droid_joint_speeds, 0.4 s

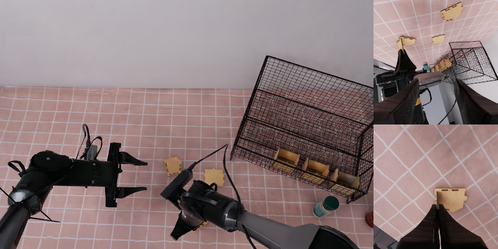R joints 53 106 -68 -1 53 5, 205 -9 58, 1 3 -100, 75 -66 -1, 2. L joints -1 87 -50 -65 64 -48, 282 114 181, 15 -81 -57, 96 -2 28, 50. Camera 18 8 939, 47 0 -88, 0 -100 1

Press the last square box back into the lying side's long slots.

[0.00, -0.06, -0.07, 0.00, 0.14, 0.01, 0.83, -0.37, 0.35, -0.39, 0.29, -0.09, 0.76, 0.24]
